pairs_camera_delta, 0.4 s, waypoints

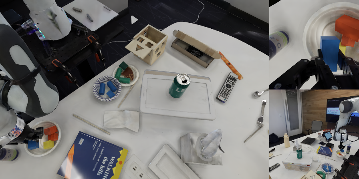R -415 207 593, -16 51 84, 94 -19 30, 30. Camera 728, 1 -45 -89

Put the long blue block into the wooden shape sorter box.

position x=+0 y=-12 z=-2 rotation rx=+1.7 ry=-0.6 rz=+0.5 grip=-30
